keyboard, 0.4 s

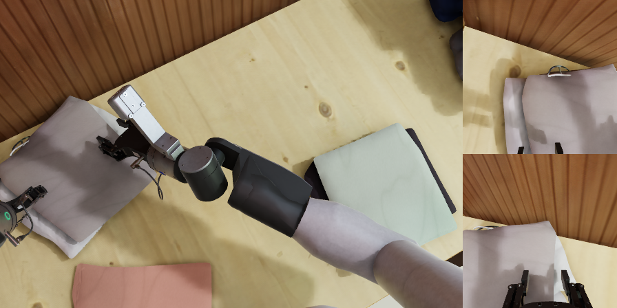R -225 1014 419, -70 53 48, 64 16 75, 45. L -368 1020 281, 2 90 43, 71 -31 63, 43. Camera 1092, 0 94 35, 100 0 0

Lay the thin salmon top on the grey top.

R> d10 r24 s41 q10 j1 z2 L> d3 r29 s1 e5 l2 z2
